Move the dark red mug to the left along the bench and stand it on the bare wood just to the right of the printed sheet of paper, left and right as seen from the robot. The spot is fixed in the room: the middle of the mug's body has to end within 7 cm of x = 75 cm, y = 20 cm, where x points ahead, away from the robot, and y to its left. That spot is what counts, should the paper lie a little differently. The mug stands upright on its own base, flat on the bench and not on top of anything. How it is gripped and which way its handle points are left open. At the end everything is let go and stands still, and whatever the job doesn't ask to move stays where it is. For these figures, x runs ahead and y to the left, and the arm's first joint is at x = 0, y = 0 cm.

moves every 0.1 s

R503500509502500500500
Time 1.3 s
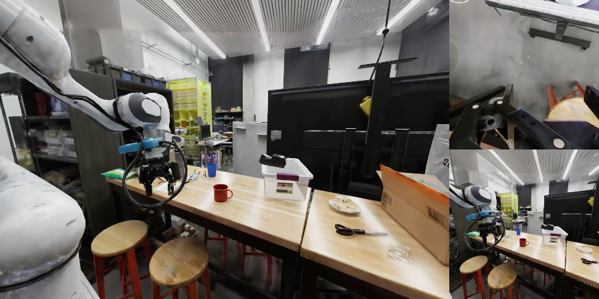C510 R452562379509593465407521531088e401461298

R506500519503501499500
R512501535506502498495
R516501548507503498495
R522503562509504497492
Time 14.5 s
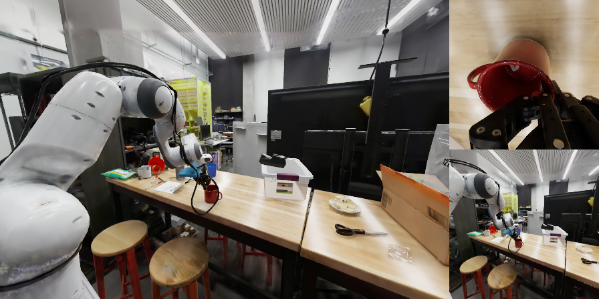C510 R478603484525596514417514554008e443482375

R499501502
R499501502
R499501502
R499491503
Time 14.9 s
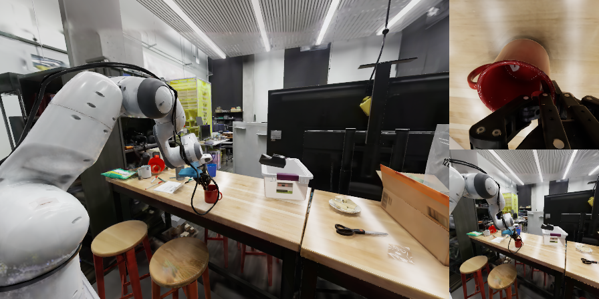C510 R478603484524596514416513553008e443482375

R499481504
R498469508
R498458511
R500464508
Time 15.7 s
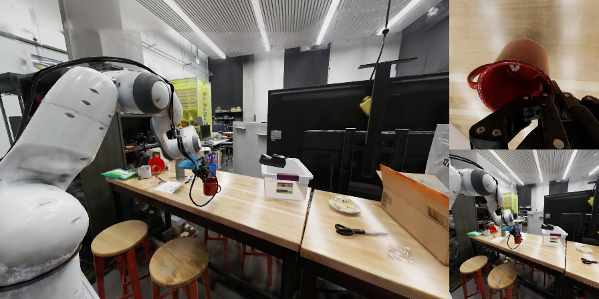C510 R476593487524596516416512553008e441479372

R503496499
R503496500
R501496501
R500498501
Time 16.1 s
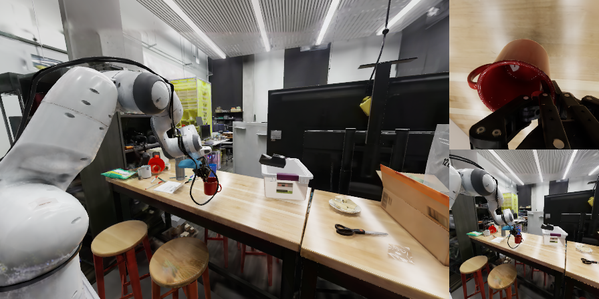C510 R477592487524596514416513553008e441479372

hold
hold
hold
hold
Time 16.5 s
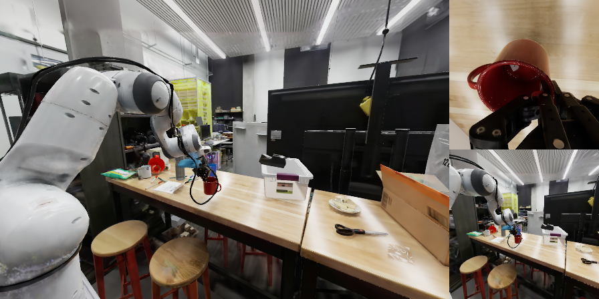C510 R477592487524596514416514553008e441479373

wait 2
R498499509
R495497518
R491496532
R488498543
R487505550501500499493
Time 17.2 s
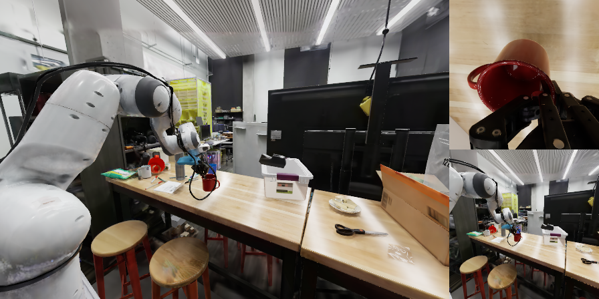C510 R474589494525596514416514552008e440482376

R487513553
R491516545
R496526539
R500532533
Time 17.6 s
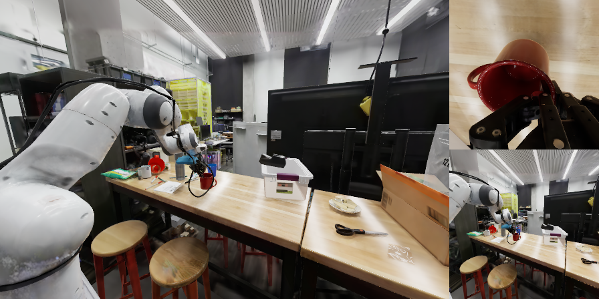C510 R469593505524596515415514551008e439490383

R504535525501503499493
R505534518501503498493
R506527513501503498493
R506519510502503498493
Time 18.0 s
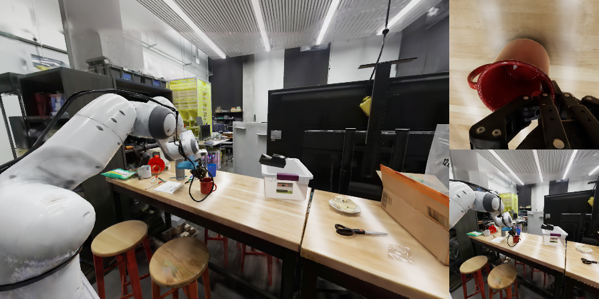C510 R468602508523596513415514551008e440498388

R506511509502503498493
R506507508503503498493
R506504507503503497493
R505504506503502497493
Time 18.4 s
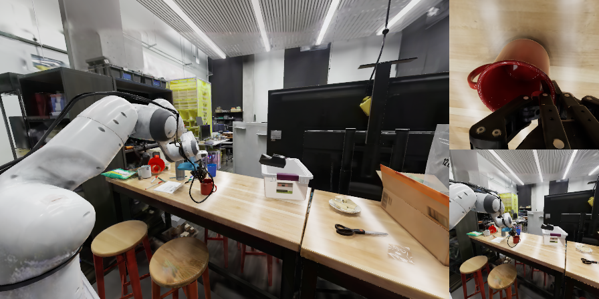C510 R469603509523596513415514551008e440499389

R505504506502502498493
R505504506503502498493
R505504506503502498537
R504504506502502498537
R503504504502501498534
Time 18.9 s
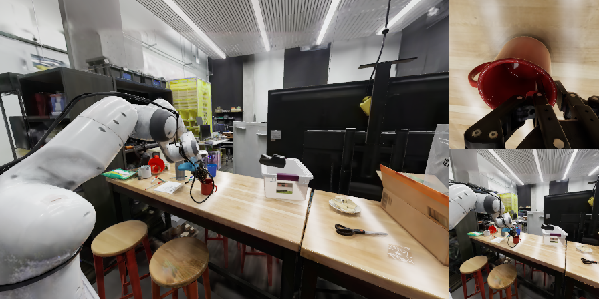C510 R470603510525596514416514553024e440500389

R501504503501501499525
R500503501500500500516
R500502500500500500507
hold
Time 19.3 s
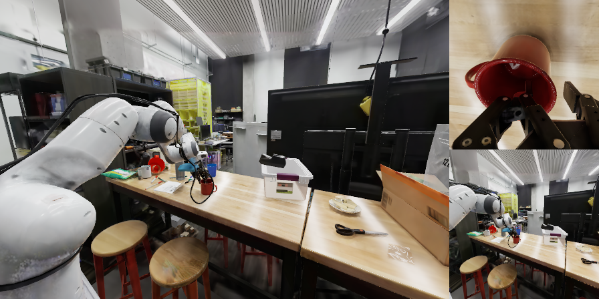C510 R470604511526595515416514553045e439501390

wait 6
R498490498
R496480497
R493463495
R489447491
R486438486
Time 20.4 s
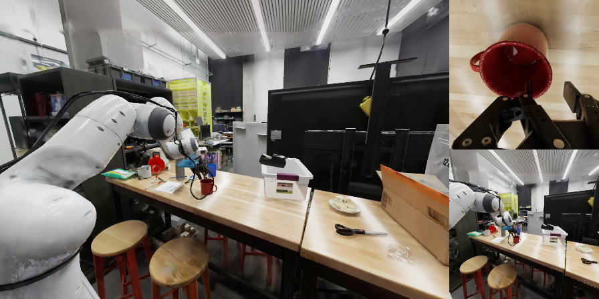C510 R470595513527595518417514553045e439498388

R484435481497500502500
R485454480496500502500
R488474480496500503500
R490492481496499503500
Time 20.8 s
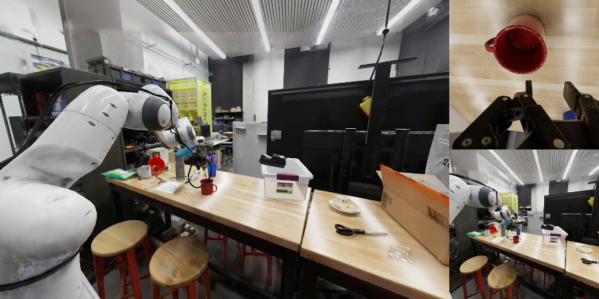C510 R468581512528594518417515554045e437491385

R492502483496499503500
R493503485496499503500
R493501486496499503500
R495498488497499503500
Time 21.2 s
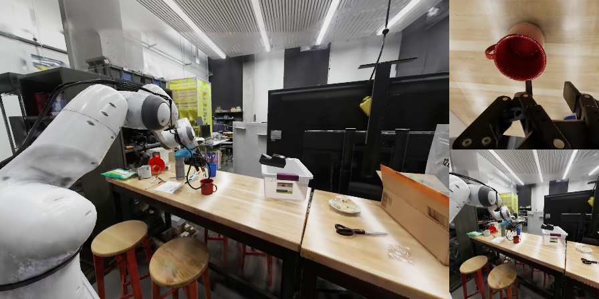C510 R466583510527595516417515554045e437490384

R496496491498499502500
R498496494
R499498497
hold
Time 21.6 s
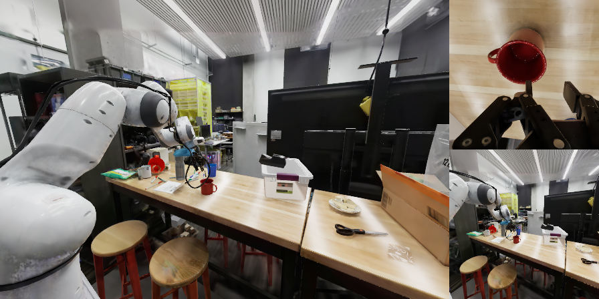C510 R466581508526596515417514553045e437488383

hold
R501502502
R501501503
R501501503
R501501503
R500501503
R500501503
R500501503
R500501503
R500501503
R500501503
R500501503
R500501503
R500500503
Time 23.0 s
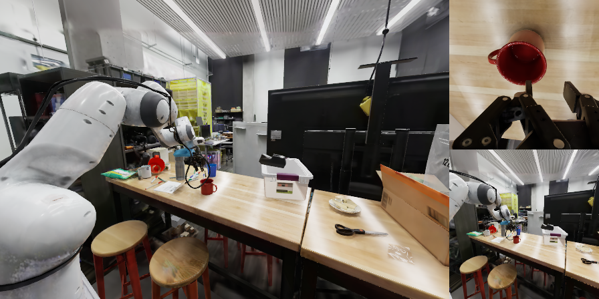C510 R466581507526596514417514553045e437488383

R500500503
R500500502
hold
hold
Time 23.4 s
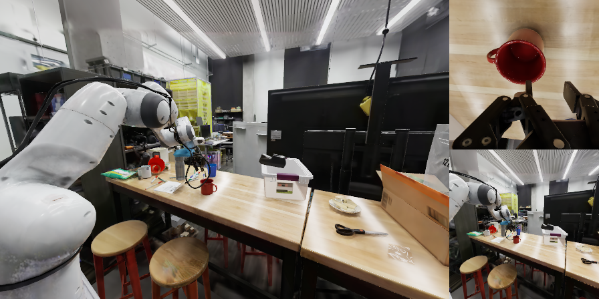C510 R466581508525596515417514553045e437489383

hold
hold
hold
hold
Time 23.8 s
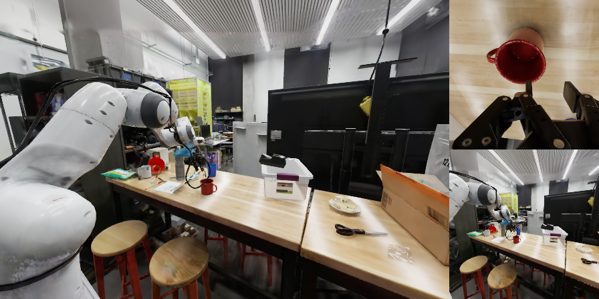C510 R466581508525596515417514553045e437489383

hold
hold
hold
hold
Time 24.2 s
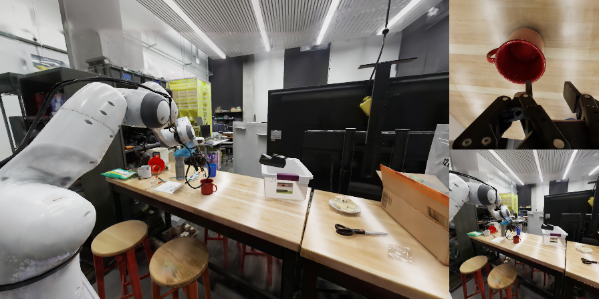C510 R466581508525596515417514553045e437489383

done
